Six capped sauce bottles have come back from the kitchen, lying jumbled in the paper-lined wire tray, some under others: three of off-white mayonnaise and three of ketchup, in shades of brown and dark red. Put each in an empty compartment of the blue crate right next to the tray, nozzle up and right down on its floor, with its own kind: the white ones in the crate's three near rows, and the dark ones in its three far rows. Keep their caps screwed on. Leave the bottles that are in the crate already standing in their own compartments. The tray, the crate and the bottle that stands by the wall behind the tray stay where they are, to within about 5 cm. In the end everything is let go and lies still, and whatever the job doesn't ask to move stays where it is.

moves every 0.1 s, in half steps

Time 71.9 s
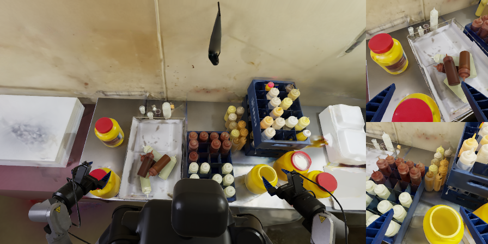C563 R615744303472558577594499535102e610710190 L409749310532559574591501459102e408742209

R483502512498500498481 L514510515498500498469
R464504522498498498481 L526520531496502498469
R430508536485490488490 L550536555481508494482e447450530
R409512546473484479500 L566548573468512487500e416418562
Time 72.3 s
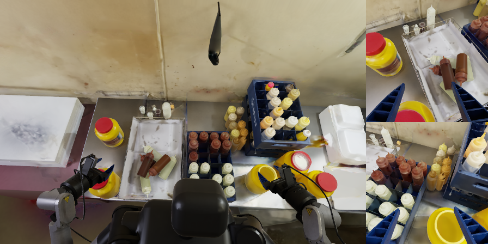C563 R606745309474565572593497537084e615702196 L416754319537564567590493457072e402737215

R386512545467472473500 L575562576456516485500
R382514541461470474500 L577562580454516485500
R377514536461470472500 L577564580454516487500
R375512530465470472500 L572562568456514487500e472418660
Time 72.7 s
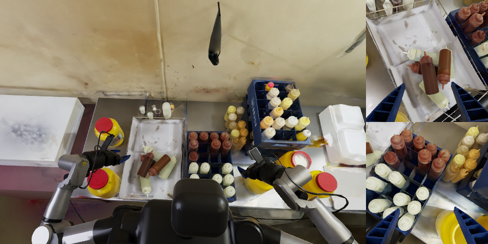C563 R582748317477586546584494554084e629683228 L432767335551577539583467455071e388722243

R423506517482480484500 L541540544471508495500e492446608
R425504512480480486500 L538556538468508498500
R400510509468476481500 L559582544457510491500
R370508506470470485500 L553600520453512491500e553560629
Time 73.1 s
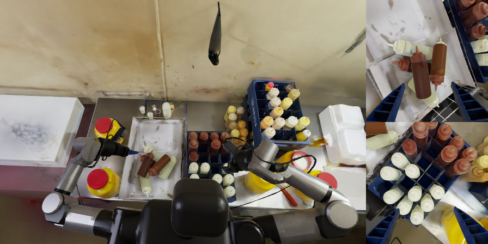C563 R563750319482595524574497567084e625676261 L440782341556581515579452461071e391721265

R373508498475476489500 L543604489457514493500e553554597
R382506489485486494500 L519576476475508497500
R388506484498496498500 L505548475490502499500
R418504483e439472547 L500524486
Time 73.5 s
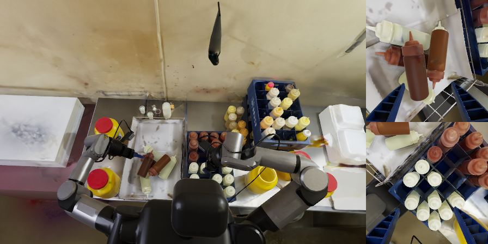C563 R540752316484598514569500572084e611673285 L444795337559581499576445466071e396727275

R444504482e453474527 L501510494
R475502493 Le494482503
R492502497 Le494482503
L496500498
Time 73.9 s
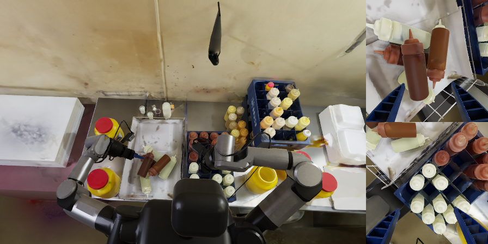C563 R535752315485598515568500573084e606670287 L444796337559581498576444466071e396726275

hold
hold
hold
hold
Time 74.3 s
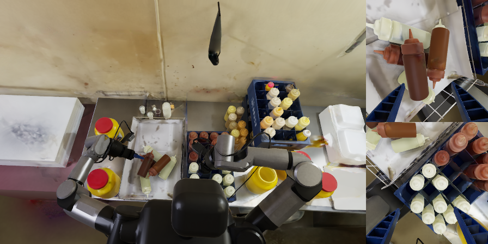C563 R535752315485598515568500573084e606670287 L444796337559581498576444466071e396726275

hold
hold
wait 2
L509522505499500512500
L519542512497500525500
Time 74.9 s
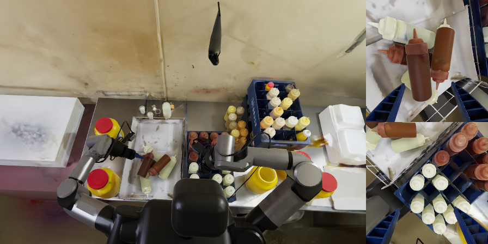C563 R535752315485598515568500573084e606670287 L444799338553585498580449468071e397726277

L534566512495502545500
L536582514495502563500
L535568506497506543500
L526550501498506520500e534508536
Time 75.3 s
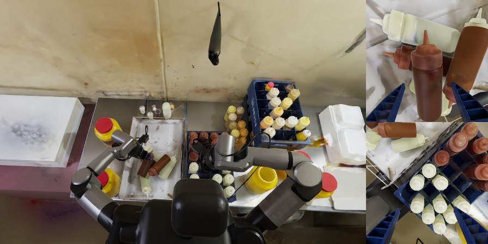C563 R535752315485598515568500573084e606670287 L450812340524597495591475468071e405730287

L508546497497500510500e518504518
L510544497
L506542497
L508540495
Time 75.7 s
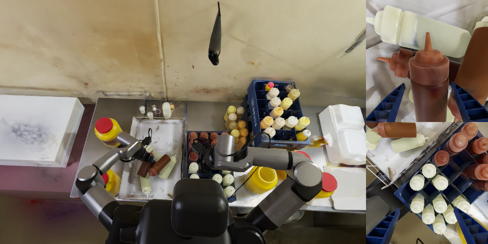C563 R535752315485598515568500573084e606670287 L452822340520598494592479468071e409732290

L506524495500500500460
L502510496500500500460
L500502498500500500460
L500502498500500500460
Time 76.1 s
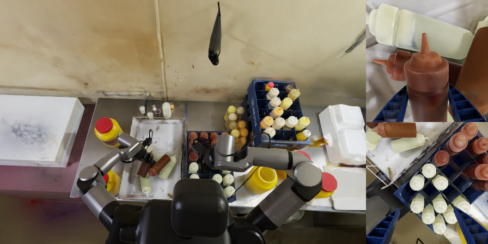C563 R535752315485598515568500573084e606670287 L453824339520598494592479468053e409733290

L500502498500500500460
L498502498500500500460
L498482498
L500460498
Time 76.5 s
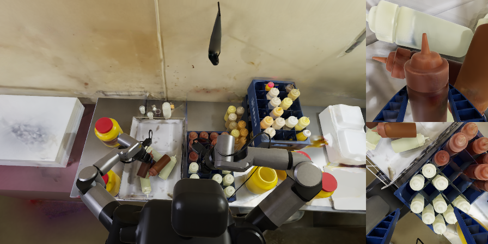C563 R535752315485598515568500573084e606670287 L452822338520598494592479468053e408732289

L510420503503508488490
L523392508508518477490
L547392503516530460490
L576400494522542443490
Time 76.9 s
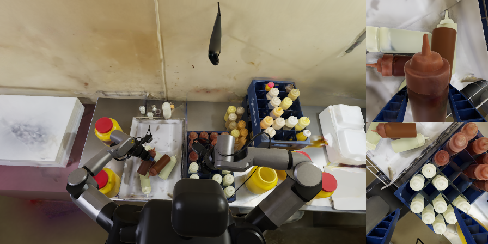C563 R535752315485598515568500573084e606670287 L460803337541591495577462449053e402726286

L591416486527542439490
L597424487531540438490
L605432484535538438490
L611436486539532437490
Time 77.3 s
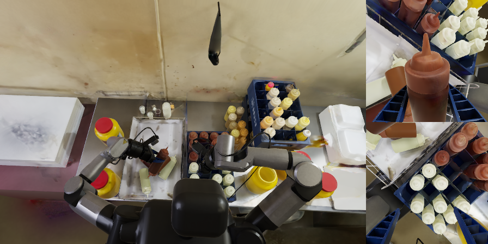C563 R535752315485598515568500573084e606670287 L481788334576565496536453419053e401733279

L613438481543526437490
L613436481547522436490
L613436481549516438490
L613434481551512438490
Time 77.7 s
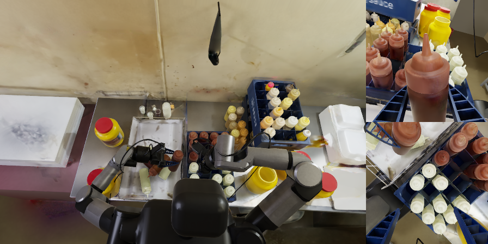C563 R535752315485598515568500573084e606670287 L505776330596527499505479402053e408750272

L605436482544506447490
L597440487535502454490
L573452490521500473490e561548489
L549466492507498487490e536524496
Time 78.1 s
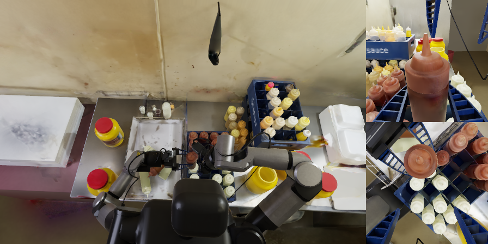C563 R535752315485598515568500573084e606670287 L521768326600503500500499400053e421763268

L522476500503498494490
L508488499
L502492502
L502492502
L502490500
L502490500
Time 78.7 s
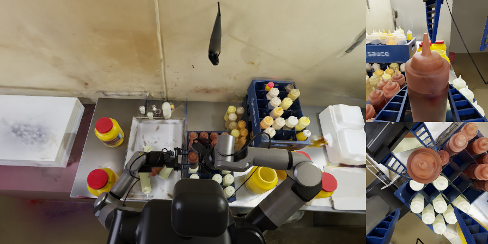C563 R535752315485598515568500573084e606670287 L524766326600501501501500400053e422763268

L502492500
L500496502
hold
hold
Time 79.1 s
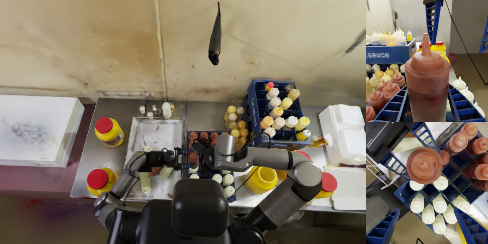C563 R535752315485598515568500573084e606670287 L524765326600500501501501400053e423763268

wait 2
R485506514 L498500500499500508490
R471512525 L494500501498500516490
R454520541 L496500498499502512490
R443526553498500498500
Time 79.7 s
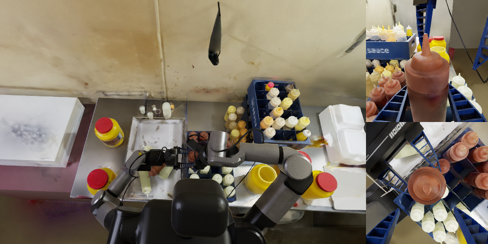C563 R527755321485598515568499573084e599671293 L523764327600507500500499400053e420761270

R451522544
R464518534
R482510518500500500460
R496504504498502500460
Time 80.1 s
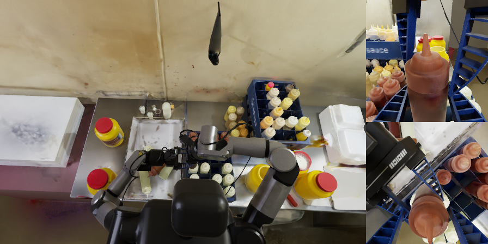C563 R521758327485598514568499574069e591673299 L524765327600507500500499400053e419761270

R502500502498502500460
R500500500500500500460e500492496
R500500500500500500460e500492496
R500500500500500500460
